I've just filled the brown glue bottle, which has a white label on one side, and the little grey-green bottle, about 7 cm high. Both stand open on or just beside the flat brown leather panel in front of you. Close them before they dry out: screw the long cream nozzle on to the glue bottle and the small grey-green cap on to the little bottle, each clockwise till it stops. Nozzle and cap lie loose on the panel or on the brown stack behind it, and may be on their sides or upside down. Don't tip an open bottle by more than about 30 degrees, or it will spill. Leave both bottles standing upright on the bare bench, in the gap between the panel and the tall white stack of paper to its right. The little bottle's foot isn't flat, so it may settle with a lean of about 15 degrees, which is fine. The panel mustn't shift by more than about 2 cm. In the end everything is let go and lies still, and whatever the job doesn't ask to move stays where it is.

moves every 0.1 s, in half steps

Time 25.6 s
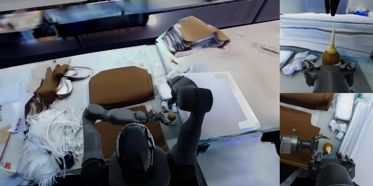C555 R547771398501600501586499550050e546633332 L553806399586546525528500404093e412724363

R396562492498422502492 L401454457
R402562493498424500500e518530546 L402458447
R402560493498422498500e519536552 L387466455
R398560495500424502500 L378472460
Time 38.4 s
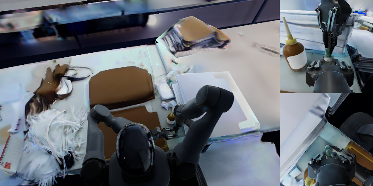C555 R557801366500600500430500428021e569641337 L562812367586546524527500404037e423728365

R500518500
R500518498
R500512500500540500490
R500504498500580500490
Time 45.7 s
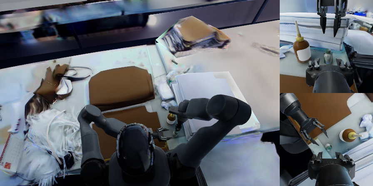C555 R557788366500600500541500591047e576636322 L548808364586545524527500404062e410724363

hold
hold
hold
hold
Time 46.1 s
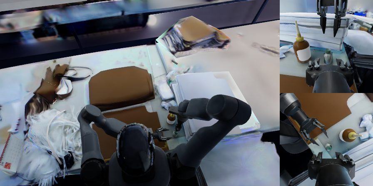C555 R557788366500600500541500591047e576636322 L548808364586545524527500404062e410724363

hold
hold
hold
hold
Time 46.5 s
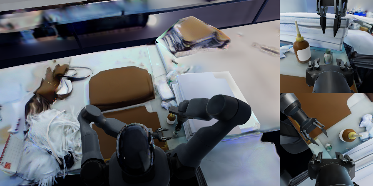C555 R557788366500600500541500591047e576636322 L548808364586545524527500404062e410724363

done
